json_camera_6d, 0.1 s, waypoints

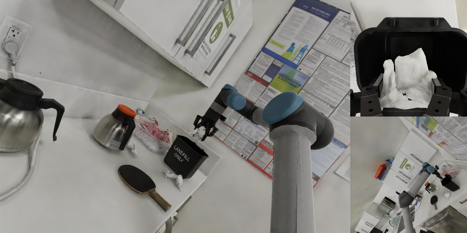R 125 99 1158, -55 82 15, 68 54 -50, 50. Camera 430, 55 -82 -16
{"arm": {"position": [0.125, 0.099, 1.158], "rotation": [0.495, 0.173, 0.851, 0.675, 0.540, -0.503], "gripper": 0.050}}

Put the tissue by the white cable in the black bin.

{"arm": {"position": [0.096, 0.155, 1.170], "rotation": [0.491, 0.166, 0.855, 0.679, 0.543, -0.495], "gripper": 0.031}}
